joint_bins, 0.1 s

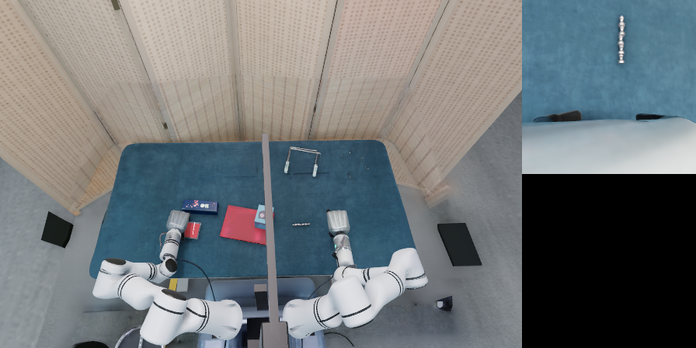R joints 22 -83 11 -109 -49 78 -63, 376 -313 83, 20 26 -95, 98 3 21, 62, tips -19 86 125, -36 140 138, -34 87 88, -48 86 75, -63 84 62. L joints -29 -83 -12 -88 45 56 33, 403 324 18, -3 -17 -99, 99 -16 0, 96, tips 13 76 133, 27 163 136, 35 91 91, 42 91 65, 60 93 55. Camera -105 12 1300, 52 -3 -85, -3 -100 1

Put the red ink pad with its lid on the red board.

135 121 132 129 139 130 119 122 129 130 126 128 126 128 128 128 128 128 128 128 128 128 128 128 127 128 129 129 128 127 142 127 136 124 129 119 129 128 128 128 128 128 128 128 128 128
